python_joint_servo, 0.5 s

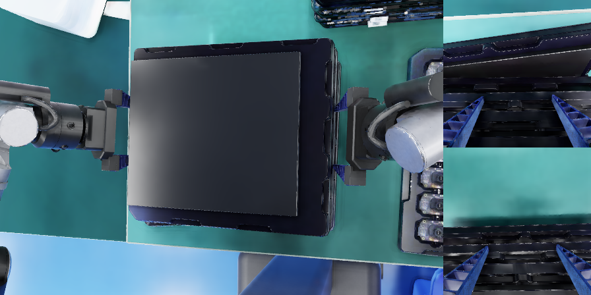R joints -30 -48 21 -98 -76 81 31, 349 -157 80, 1 43 -90, -100 3 1, 103. L joints -31 61 -25 -84 91 79 -12, 363 259 82, -2 -43 -90, 100 -2 -1, 103. Camera 309 -203 924, 2 31 -95, 1 -95 -31
right.servo_j([-0.521, -0.835, 0.367, -1.713, -1.328, 1.420, 0.542])
right.gripper.move(0.103)
left.servo_j([-0.547, 1.071, -0.433, -1.475, 1.596, 1.377, -0.212])
left.gripper.move(0.103)

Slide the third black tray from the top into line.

right.servo_j([-0.498, -0.851, 0.348, -1.693, -1.366, 1.405, 0.489])
left.servo_j([-0.542, 1.064, -0.427, -1.426, 1.630, 1.374, -0.140])
